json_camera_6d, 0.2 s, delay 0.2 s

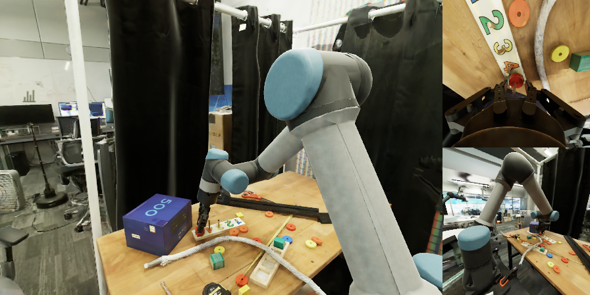R -81 298 831, -24 95 22, 9 25 -96, 43. Camera 541, -2 -97 -25
{"arm": {"position": [-0.081, 0.298, 0.831], "rotation": [0.966, 0.211, 0.146, 0.092, 0.246, -0.965], "gripper": 0.043}}

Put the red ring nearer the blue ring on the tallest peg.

{"arm": {"position": [-0.081, 0.270, 0.824], "rotation": [0.967, 0.213, 0.142, 0.087, 0.247, -0.965], "gripper": 0.041}}
